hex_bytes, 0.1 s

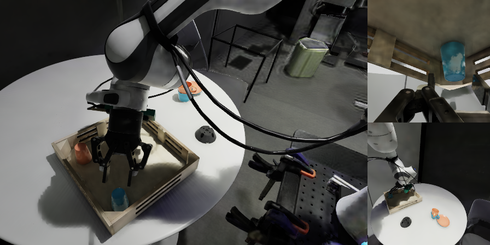R -108 468 290, -6 76 -65, 100 1 -9, 50. Camera 542, 7 68 73, 100 -10 0

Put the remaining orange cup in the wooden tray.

87981E7627DF8B88630D7
